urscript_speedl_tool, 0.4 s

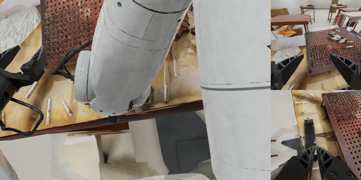R -367 635 79, -47 88 7, 12 -2 99, 4. L -577 564 166, 9 59 80, 99 0 -12, 90. Camera 709, -46 88 9, 89 47 0

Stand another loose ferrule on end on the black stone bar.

speedl(in_tool([0.157, -0.045, 0.089, 0.21, 1.32, -0.20]), a=5) # right
rq_move(250) # right
speedl(in_tool([0.000, 0.000, 0.000, 0.00, 0.00, 0.00]), a=5) # left
rq_move(0) # left
